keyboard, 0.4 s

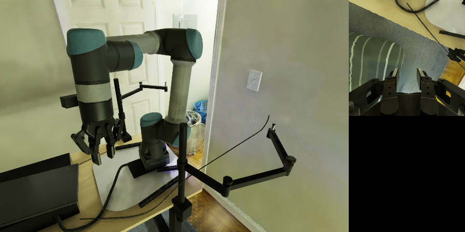R -188 329 370, -1 99 -16, 58 13 80, 32. Camera 687, 0 49 87, 100 0 0

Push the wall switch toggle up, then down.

> d103 r56 w13 k8 q12
